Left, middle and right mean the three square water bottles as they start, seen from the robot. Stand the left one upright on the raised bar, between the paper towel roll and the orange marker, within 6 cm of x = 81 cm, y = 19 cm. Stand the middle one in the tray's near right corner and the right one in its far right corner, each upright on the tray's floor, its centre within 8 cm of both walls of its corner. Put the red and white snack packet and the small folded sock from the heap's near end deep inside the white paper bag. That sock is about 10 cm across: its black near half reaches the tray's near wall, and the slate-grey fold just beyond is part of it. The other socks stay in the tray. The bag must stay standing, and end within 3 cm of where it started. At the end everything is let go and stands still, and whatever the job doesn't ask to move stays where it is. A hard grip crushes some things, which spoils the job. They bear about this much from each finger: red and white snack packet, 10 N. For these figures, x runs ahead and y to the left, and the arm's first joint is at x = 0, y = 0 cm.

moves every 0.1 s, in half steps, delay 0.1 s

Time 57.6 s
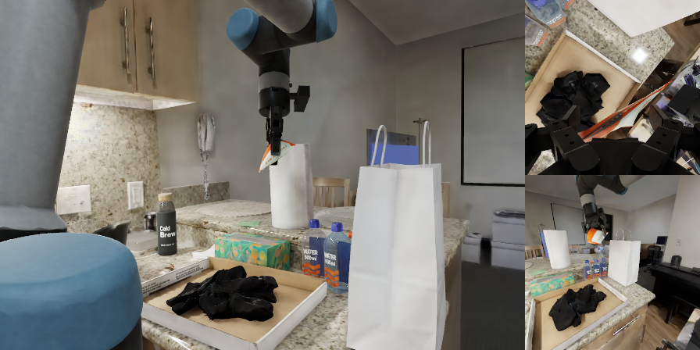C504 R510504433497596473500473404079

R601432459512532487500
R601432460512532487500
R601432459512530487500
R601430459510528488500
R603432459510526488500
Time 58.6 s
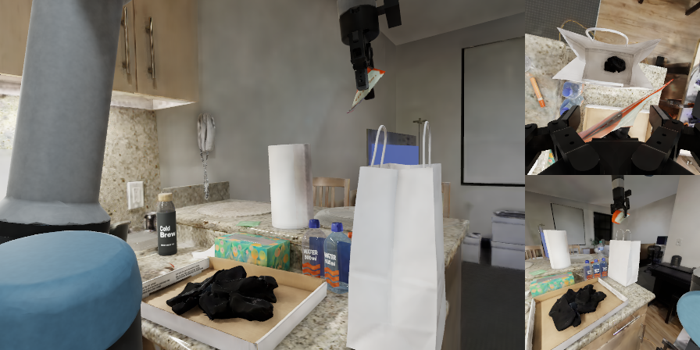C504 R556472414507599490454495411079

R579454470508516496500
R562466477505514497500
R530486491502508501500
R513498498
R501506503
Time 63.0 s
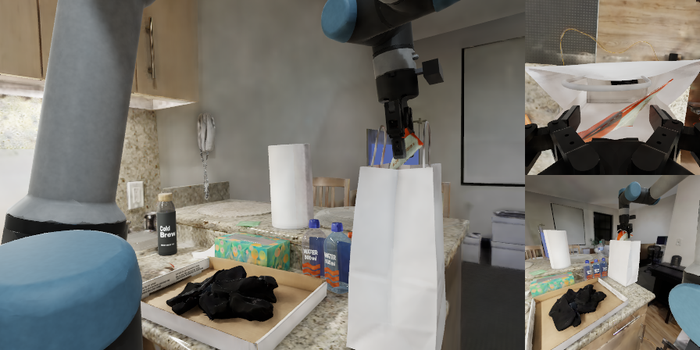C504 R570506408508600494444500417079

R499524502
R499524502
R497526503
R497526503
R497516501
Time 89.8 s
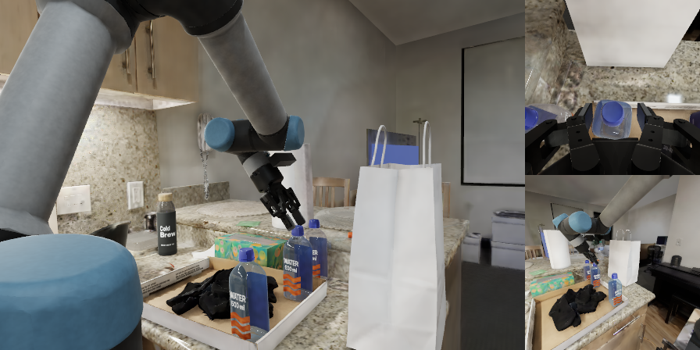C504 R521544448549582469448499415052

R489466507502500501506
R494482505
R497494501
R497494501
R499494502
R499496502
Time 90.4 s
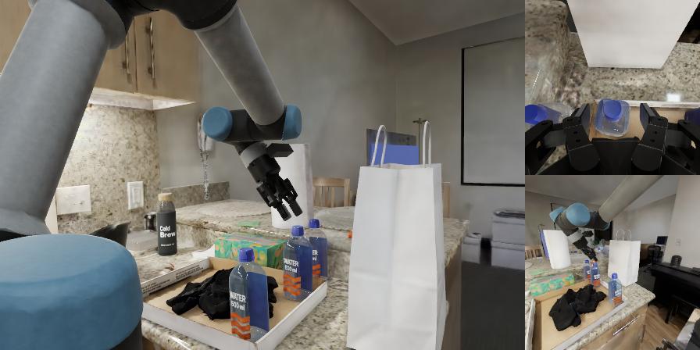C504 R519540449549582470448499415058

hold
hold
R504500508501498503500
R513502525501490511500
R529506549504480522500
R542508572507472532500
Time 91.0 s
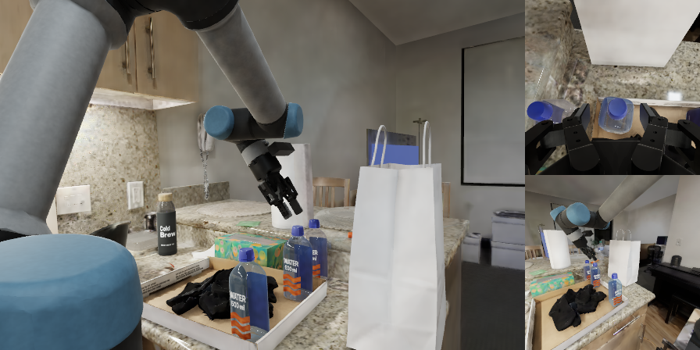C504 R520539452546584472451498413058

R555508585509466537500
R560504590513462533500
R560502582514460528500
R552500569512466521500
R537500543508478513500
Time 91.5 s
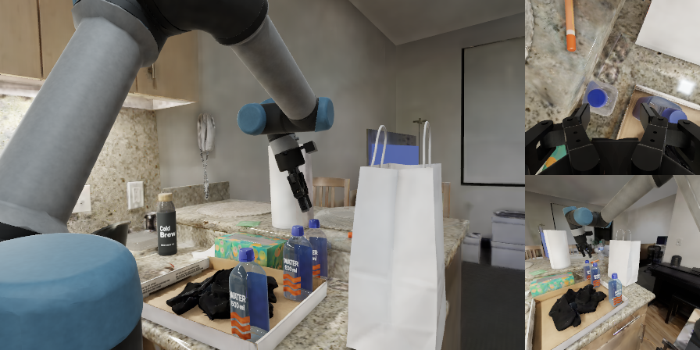C504 R532539471529595492478498402058

R519504519503490505500
R508506502
R504508499
R503508499
R503508499
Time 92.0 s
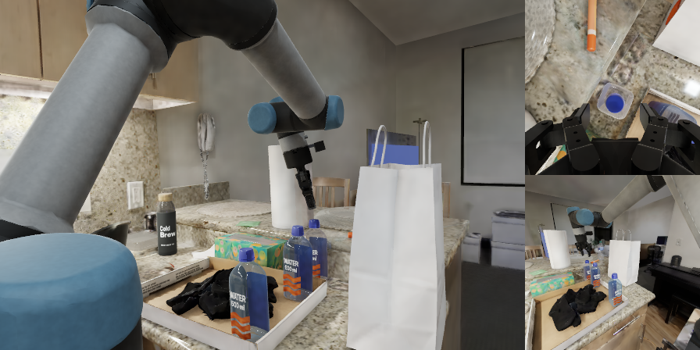C504 R535538475526597496485500401058

R503508499
R503506499
hold
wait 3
R503512499
R503524499
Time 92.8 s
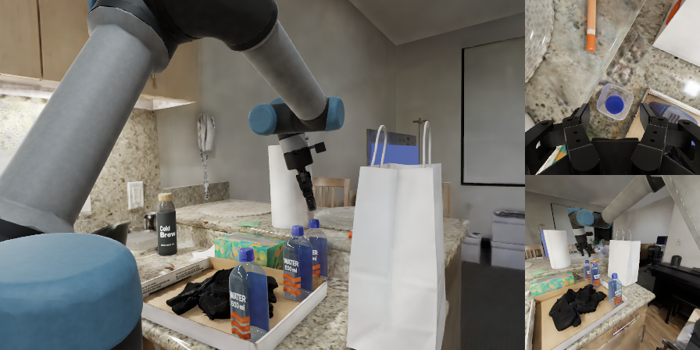C504 R535539475526597496485500401058

R503522499
R503522499
R503524499
R504534499499500502492
R504534499499500502492
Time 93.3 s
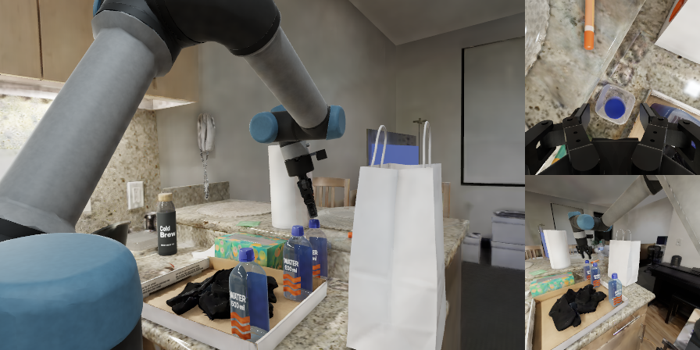C504 R536544474526597496485500401058

R504532499500500500488
R503528499
R501516498
R499508497
R498502499499500502460
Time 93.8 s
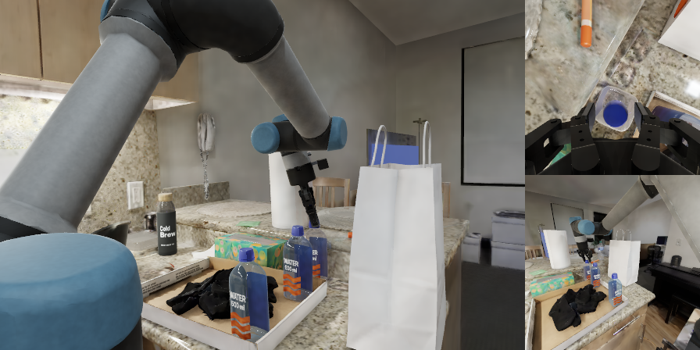C504 R537550474526597496485500401046

R498500499500500500460
R500500500500500500460
R500500500500500500470
R498498499499500502471
R498500499500500500471
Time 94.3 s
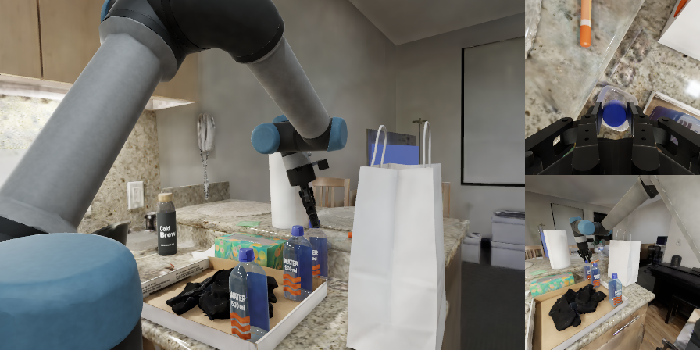C504 R537550474526597496485500401029

R500500500500500500471
hold
hold
hold
hold
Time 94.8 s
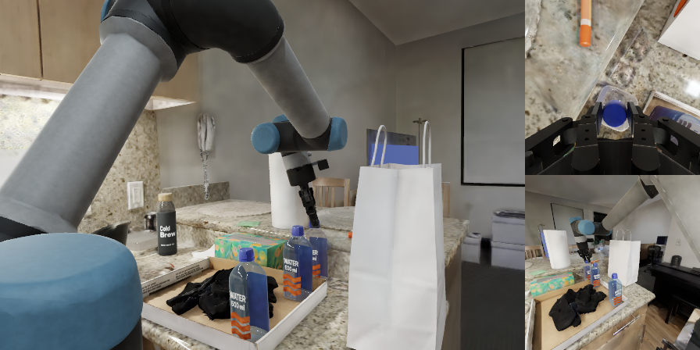C504 R537550474526597496485500401029

R498474499
R498448499
R500410500
R501388503
R501374503
R501374503
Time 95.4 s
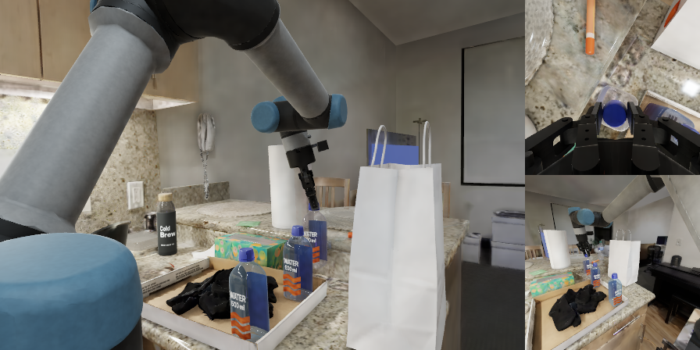C504 R537535474525597495485499401029

R499396502
R499418502
R500456500
R499476502
R499490502
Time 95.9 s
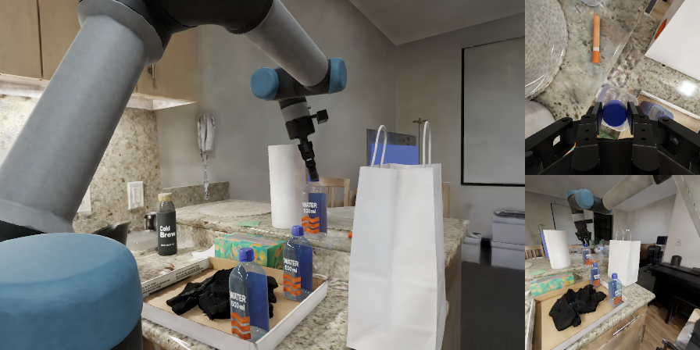C504 R537518474525597495485499401029

R499492502
R500494500
R500494500
R500494500
hold
hold
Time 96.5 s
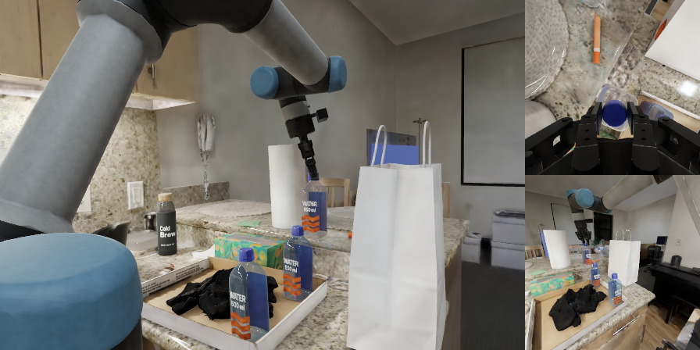C504 R537517474525597496485499401029

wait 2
R505500510
R510500520
R514502528
R514504528
R514506530
R514506530
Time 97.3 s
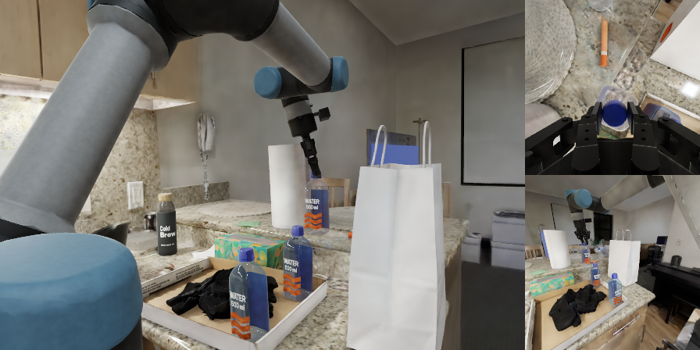C504 R539516479526597496485500401029

R514508530
R512508527
R512508527
R512508527
R514508530
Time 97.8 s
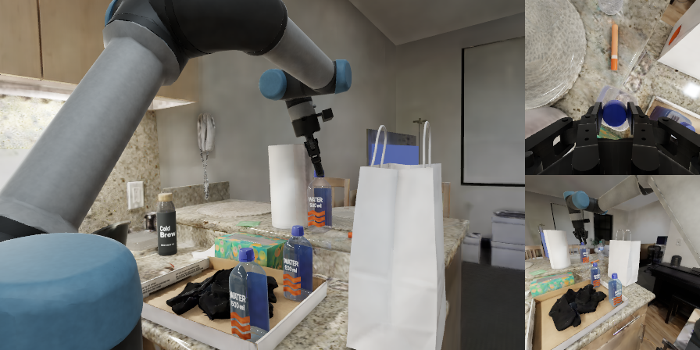C504 R543516485526597496485500401029

R514508530
R514508530
R512510529
R512510529
R512510529
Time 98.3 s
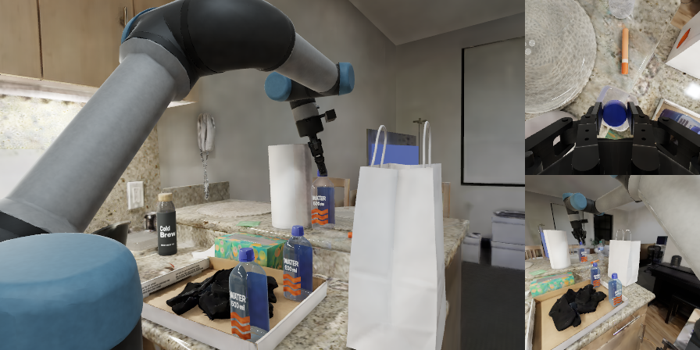C504 R546516491526597496485500401029

R512508527
R512510527
R509520519
R504530514
R500532506
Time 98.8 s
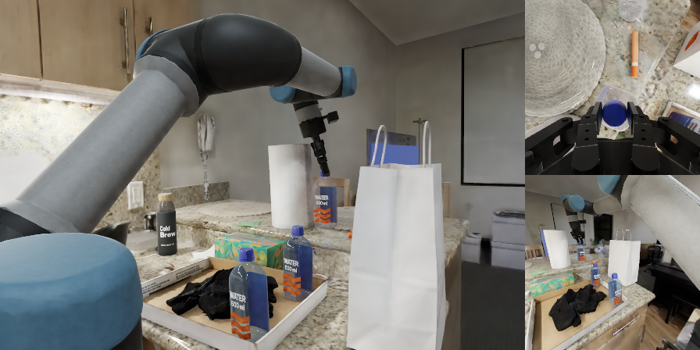C504 R549517497526597496485500401029

R499528504
R497522501
R498516499
R498512499499500502523
R499510502499500502523
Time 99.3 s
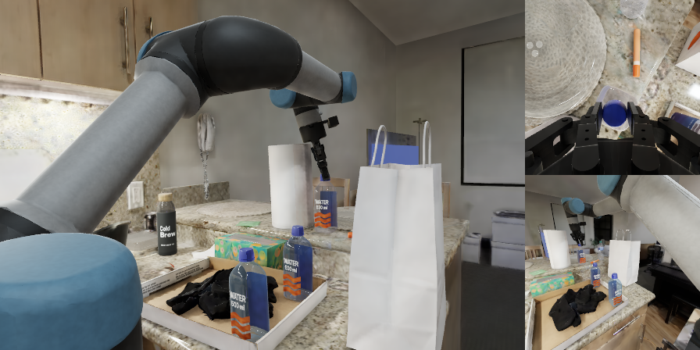C504 R549520497526597496485500401029

R499508502500500500523
R500506500498500499516
R501506498
hold
hold
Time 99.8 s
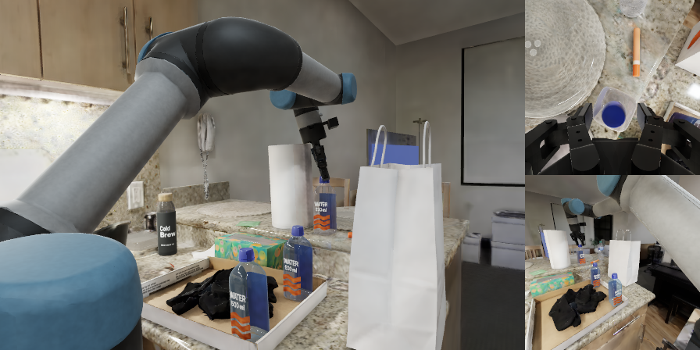C504 R549521497525597496485500401052

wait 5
R494476498
R489452494
R477428472500500500522
R469418452502500501522
R468424448503500499533
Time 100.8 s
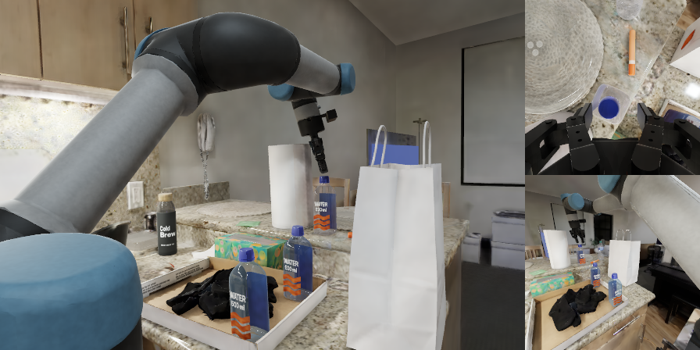C504 R547513494525597495485499401058

R473438458503500499521
R486466477501500498512
R493482489
R496494499
R496494499
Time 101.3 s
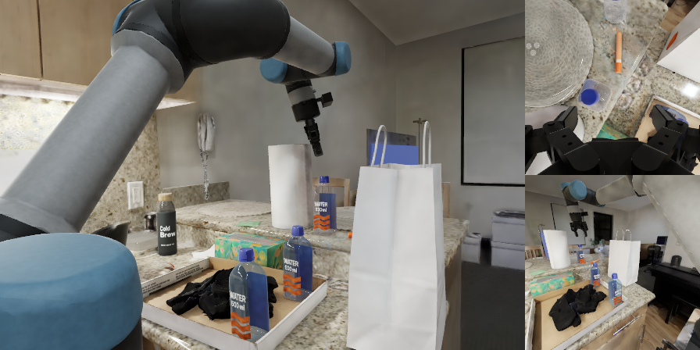C504 R543504488526597496485500401085

R498492499
R498492499
R498494499
R498496499
hold
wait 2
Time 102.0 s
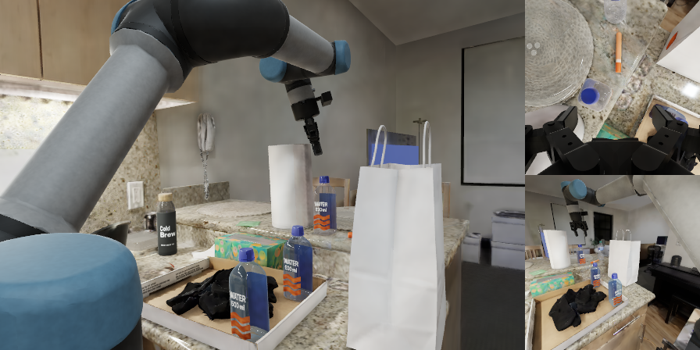C504 R543504488526597496485500401085

hold
hold
hold
hold
hold
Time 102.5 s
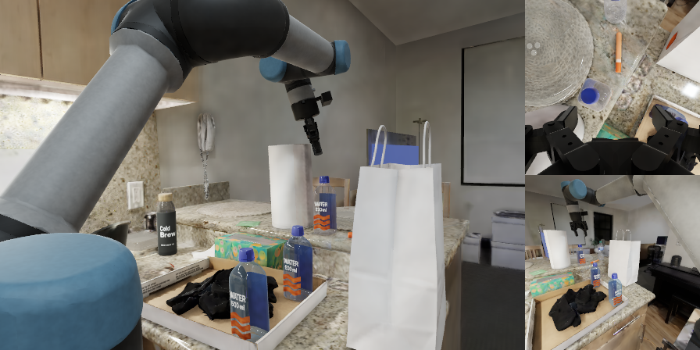C504 R543504488526597496485500401085

hold
hold
hold
hold
hold
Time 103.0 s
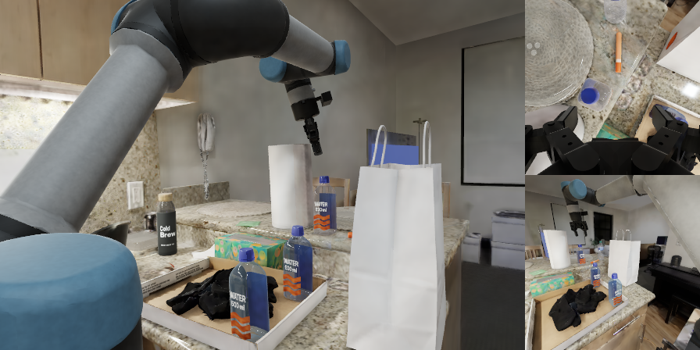C504 R543504488526597496485500401085

done
